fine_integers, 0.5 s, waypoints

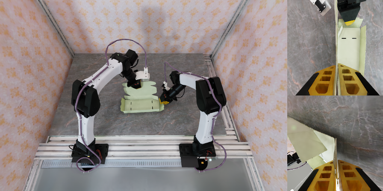R 294 -119 35, -27 57 -77, 1 -80 -60, 1. L 350 24 149, -6 -46 -88, -100 -1 7, 1. Camera -111 2 851, 49 0 -87, 0 -100 0
29353,-11938,3500,-24809,-1218,3408,68,34977,2400,14910,19514,-18999,4028,145

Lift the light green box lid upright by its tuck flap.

29211,-11856,3613,-24727,-1159,3503,0,34292,2675,15347,19295,-19030,3895,0
